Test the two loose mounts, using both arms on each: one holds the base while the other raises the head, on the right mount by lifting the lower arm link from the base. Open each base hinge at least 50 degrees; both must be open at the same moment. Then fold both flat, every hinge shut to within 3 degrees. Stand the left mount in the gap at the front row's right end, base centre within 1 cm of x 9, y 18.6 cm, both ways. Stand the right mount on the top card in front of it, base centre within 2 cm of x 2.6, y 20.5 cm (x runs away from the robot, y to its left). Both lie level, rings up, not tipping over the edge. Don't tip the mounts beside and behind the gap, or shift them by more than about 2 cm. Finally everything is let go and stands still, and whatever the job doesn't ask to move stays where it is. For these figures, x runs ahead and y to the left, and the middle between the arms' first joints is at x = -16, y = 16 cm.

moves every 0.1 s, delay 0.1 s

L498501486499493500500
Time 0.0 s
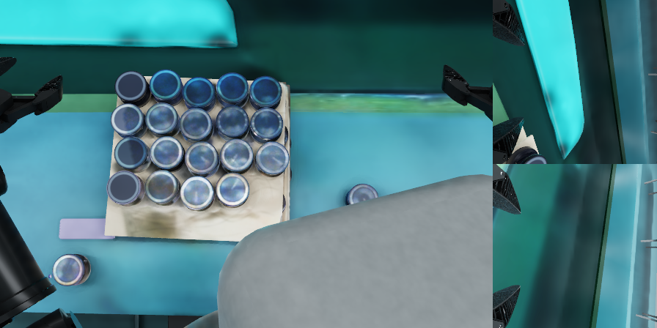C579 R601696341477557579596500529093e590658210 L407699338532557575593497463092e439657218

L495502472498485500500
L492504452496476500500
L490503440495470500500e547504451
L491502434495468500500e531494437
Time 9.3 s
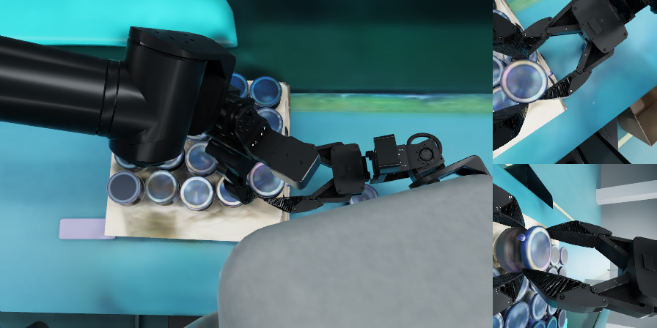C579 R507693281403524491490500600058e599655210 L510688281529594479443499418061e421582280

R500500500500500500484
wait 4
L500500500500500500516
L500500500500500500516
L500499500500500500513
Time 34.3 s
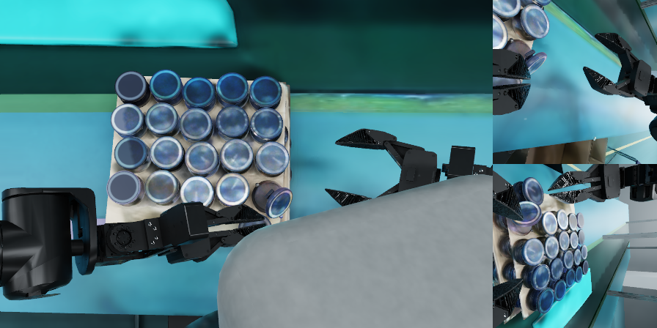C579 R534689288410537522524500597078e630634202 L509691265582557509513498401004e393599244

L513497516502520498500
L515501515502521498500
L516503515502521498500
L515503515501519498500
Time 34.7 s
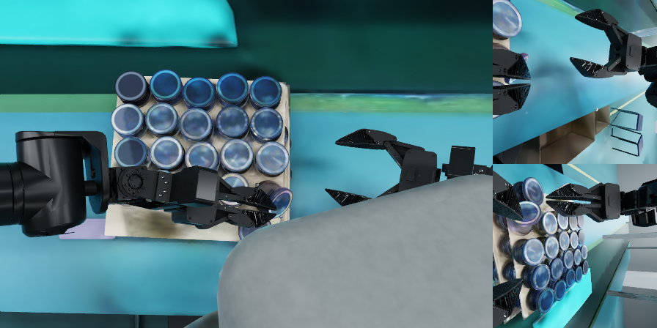C579 R534689288410537522524500597078e630634202 L515691270582554481479499402004e401599258

L513503513501517499500
L506510511501510499500
L501515510501504499500
L493516507
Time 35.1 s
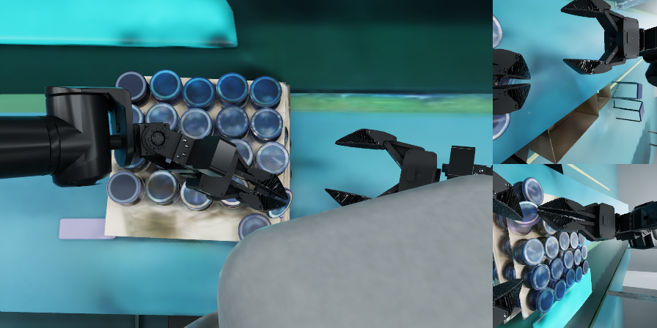C579 R534689288410537522524500597078e630634202 L517695273580553472466500406004e407602266

L491511508
L486514510
L484516510
L487514506
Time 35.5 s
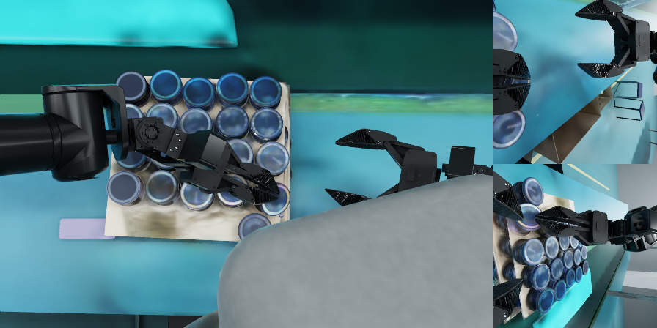C579 R534689288410537522524500597078e630634202 L513700277580553472466500406004e409605266

L490512505
L494511504
L496511503
L498506501
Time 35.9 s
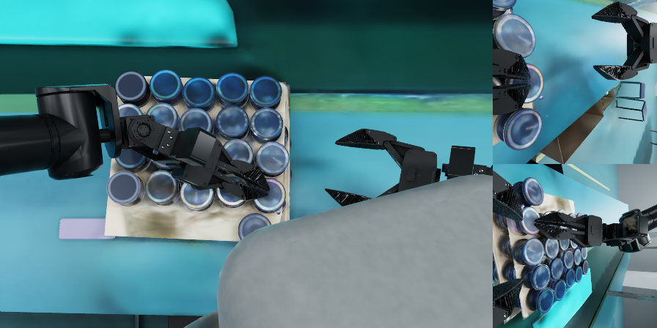C579 R534689288410537522524500597078e630634202 L511703278580552471466501406004e409607266

L498505501
L497505500
L497505500
L497505500
L497505500
L497505501
L497505501
L495495501500499502540
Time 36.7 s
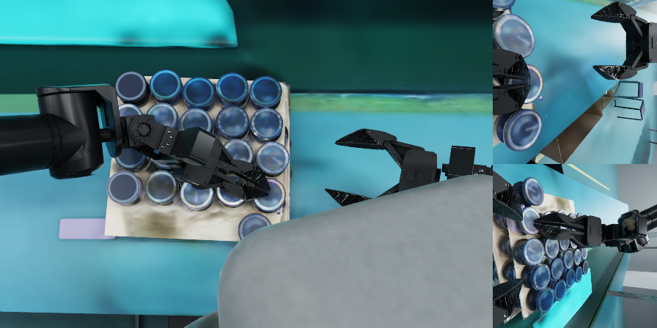C579 R534689288410537522524500597078e630634202 L511703278580552471466500406008e408606265

L493485502500499502540
L480477505500495500540
L469474510500492499540
L460479511500490500540
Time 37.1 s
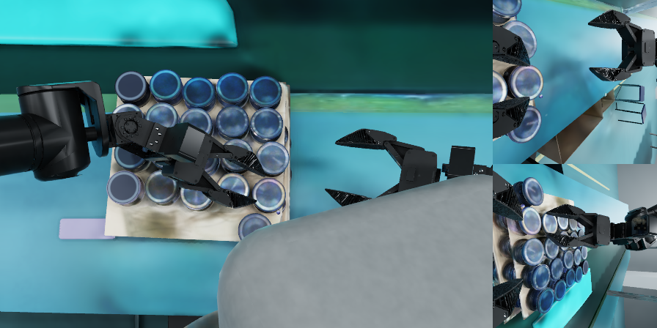C579 R534689288410537522524500597078e630634202 L503696280581553476472500404054e403602260

L461480512500490500538
L470485509500493500524
L481489507501495499512
L492493503
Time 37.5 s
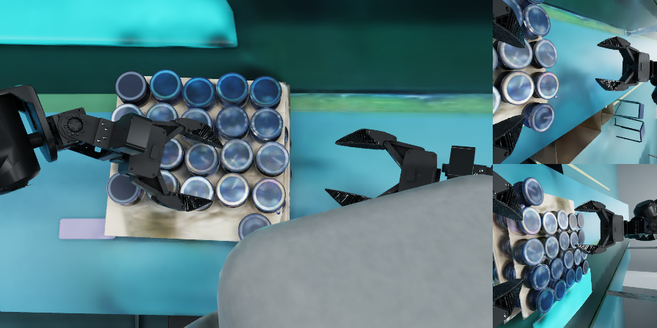C579 R534689288410537522524500597078e630634202 L491691284583553485482500402092e395597250

L498497501
L501498501
L501498501
L501498500
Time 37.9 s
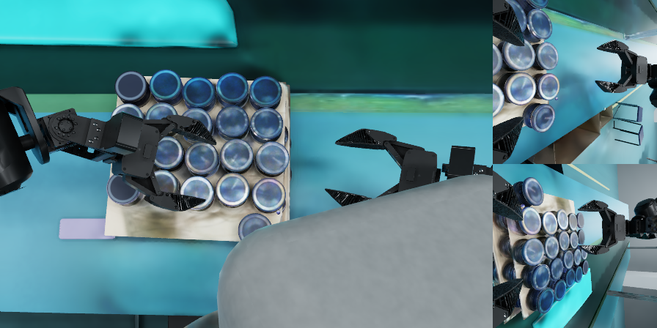C579 R534689288410537522524500597078e630634202 L490690284583553486483500401092e394597249

L501498500
L501498501
hold
hold
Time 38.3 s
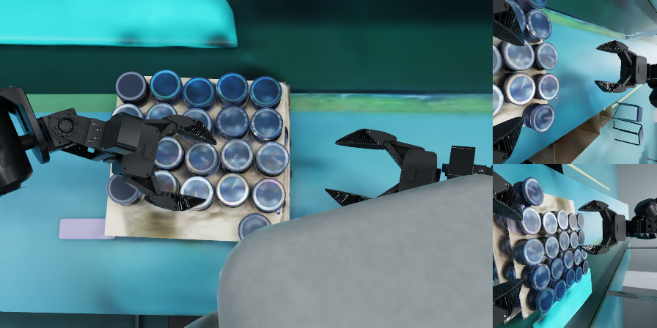C579 R534689288410537522524500597078e630634202 L490690284584553485483500402092e394597249

hold
hold
hold
hold
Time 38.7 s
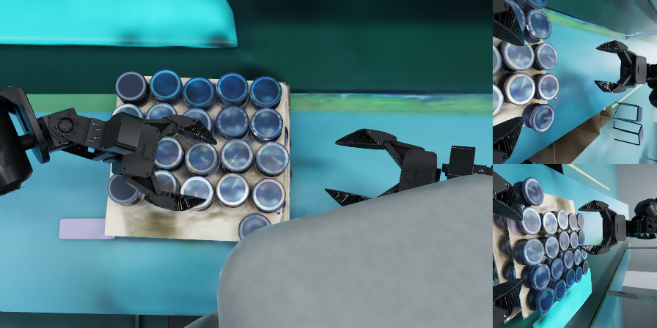C579 R534689288410537522524500597078e630634202 L490690284584553485483500402092e394596249

hold
hold
hold
hold
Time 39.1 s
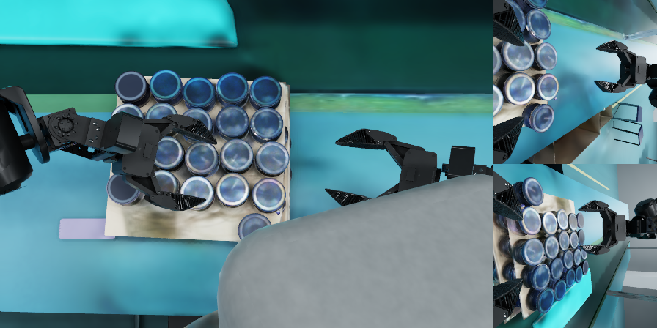C579 R534689288410537522524500597078e630634202 L490690284584553485483500402092e394596249

done
